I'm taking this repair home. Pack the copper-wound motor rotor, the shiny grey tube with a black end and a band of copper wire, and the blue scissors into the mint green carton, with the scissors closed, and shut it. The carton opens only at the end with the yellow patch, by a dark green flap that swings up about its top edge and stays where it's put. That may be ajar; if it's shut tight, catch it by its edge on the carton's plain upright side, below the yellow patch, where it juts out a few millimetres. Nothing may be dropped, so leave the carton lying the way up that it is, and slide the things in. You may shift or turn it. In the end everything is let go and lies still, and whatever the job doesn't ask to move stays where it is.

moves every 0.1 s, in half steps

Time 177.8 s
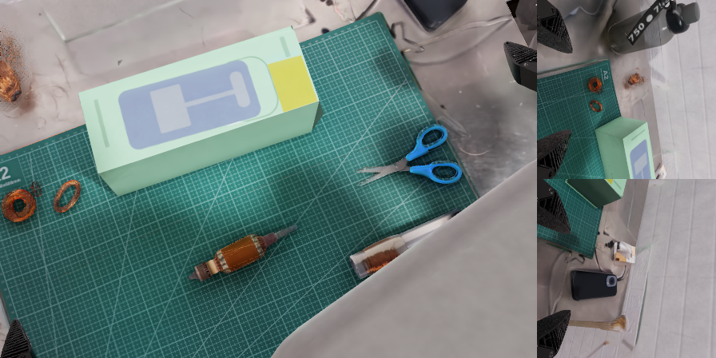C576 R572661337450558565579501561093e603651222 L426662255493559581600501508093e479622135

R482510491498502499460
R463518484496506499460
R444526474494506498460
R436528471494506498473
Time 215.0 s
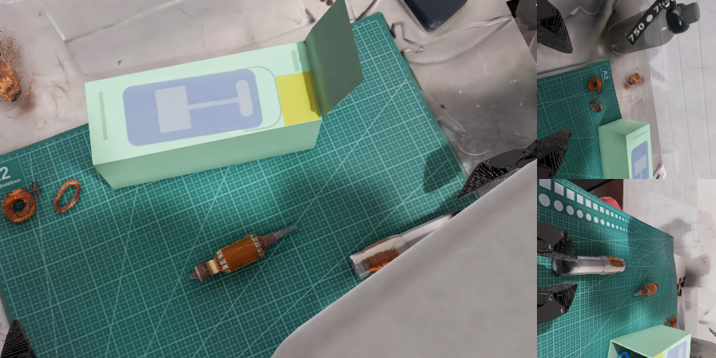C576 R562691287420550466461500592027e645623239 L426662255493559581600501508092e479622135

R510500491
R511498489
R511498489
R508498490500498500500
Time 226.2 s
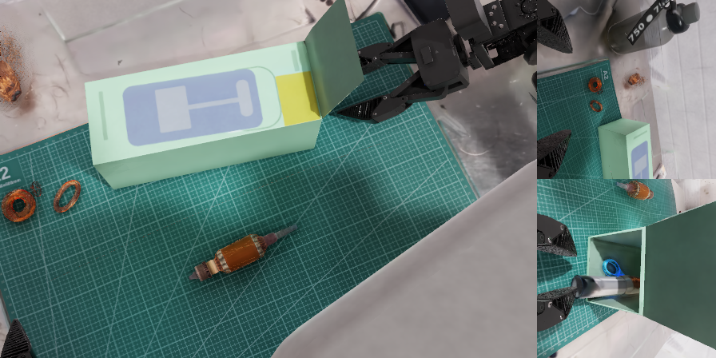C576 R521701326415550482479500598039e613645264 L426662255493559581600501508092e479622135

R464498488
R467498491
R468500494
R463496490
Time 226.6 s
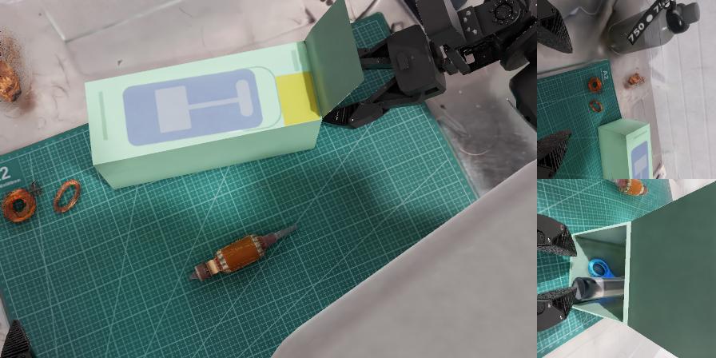C576 R514700324415550481479500598039e611646264 L426662255493559581600501508092e479622135

R474498494
R478498496
R481498495
R483498495
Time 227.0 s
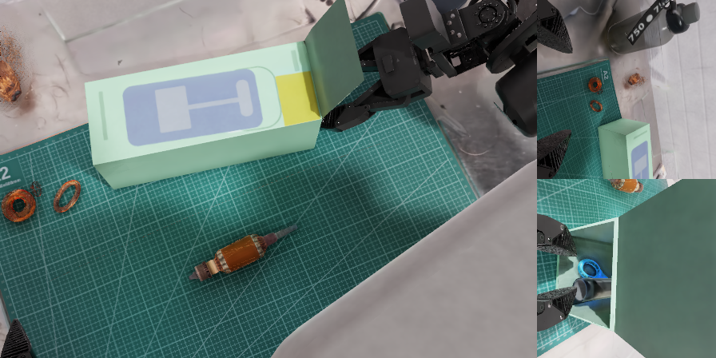C576 R510700323415550481478500598039e609647264 L426662255493559581600501508092e479622135

R486500497
R486500497
R486500497
R486498497
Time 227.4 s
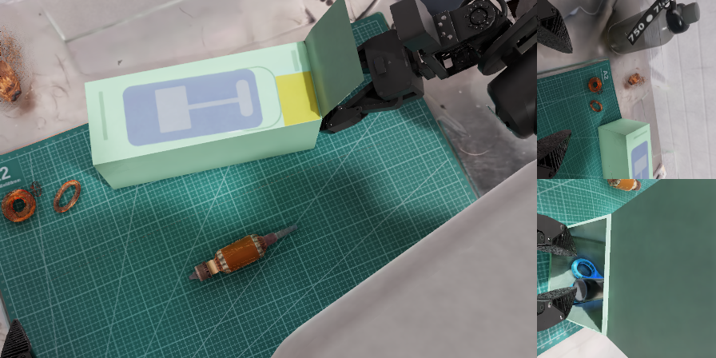C576 R508700322415550481478500598039e608647264 L426662255493559581600501508092e479622135

R490498498
R494498500
hold
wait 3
R524502505
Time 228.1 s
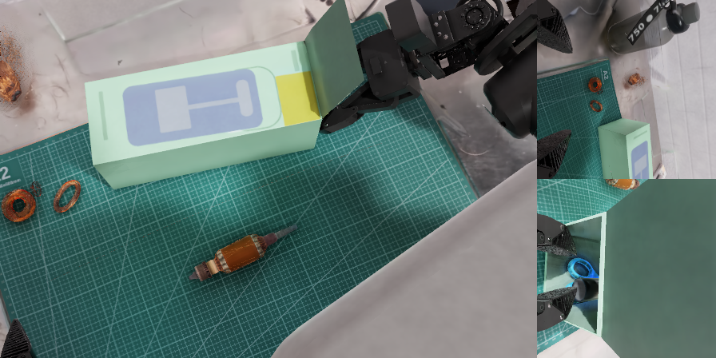C576 R507700322415550481478500598039e608647264 L426662255493559581600501508092e479622135

R549502511
R571494517
R575484516
R557482514
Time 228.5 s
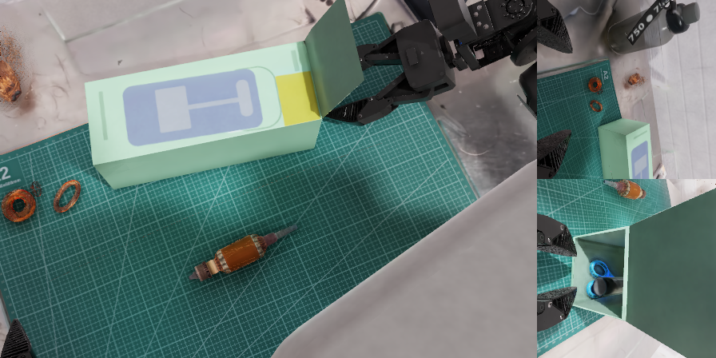C576 R519698325415550481478500598039e613645264 L426662255493559581600501508092e479622135

R555478513500498500500
R560468513
R569462521
R544474513501498498500
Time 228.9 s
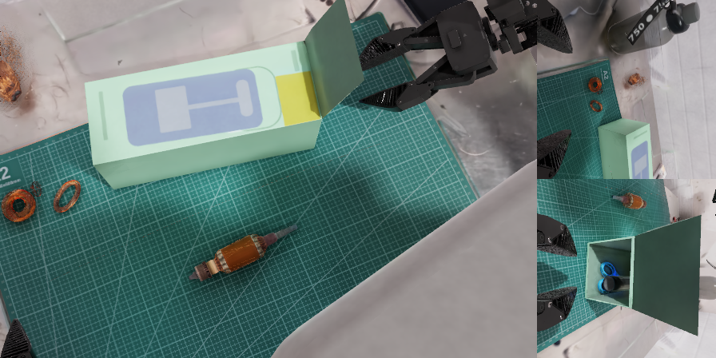C576 R530692328416550480477501597039e619641264 L426662255493559581600501508092e479622135

R554470510
R572456513500496500500
R568460507
R543470493502496501500
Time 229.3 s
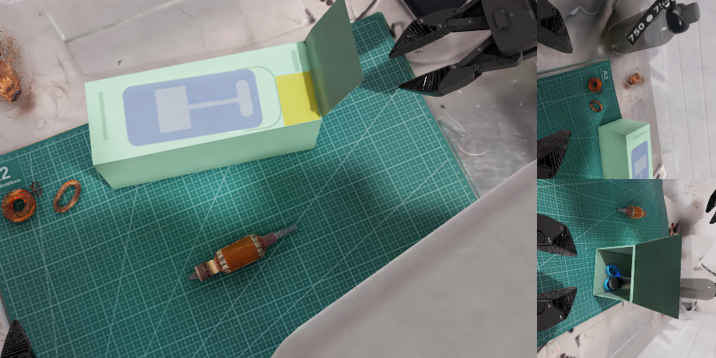C576 R540685330416550479476500597039e625638265 L426662255493559581600501508092e479622135

R511486466500492500500e514498480
R493492457501494498500
R471500442500494500500
R462508438500492500500
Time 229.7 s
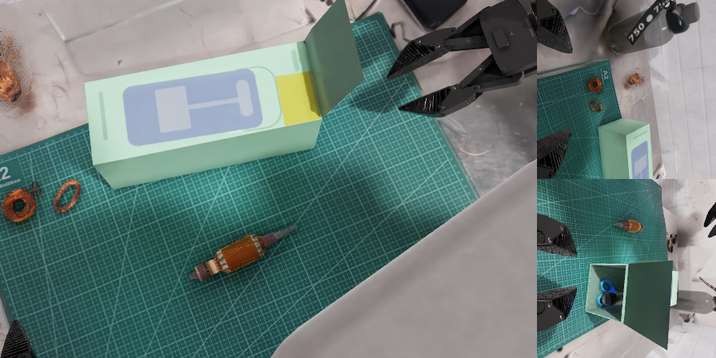C576 R538683320417550475471500596039e627638260 L426662255493559581600501508092e479622135

R458512438498492499500
R472506461
R473506459500496500500
R465510452500496500500
